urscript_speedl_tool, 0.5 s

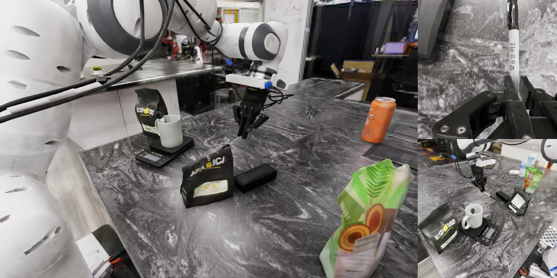R 98 313 639, -33 90 -27, -70 -4 72, 9. Camera 390, -2 45 89, 100 5 0

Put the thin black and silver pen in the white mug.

speedl(in_tool([0.106, 0.131, -0.085, 0.10, -0.75, -0.95]), a=5)
rq_move(254)
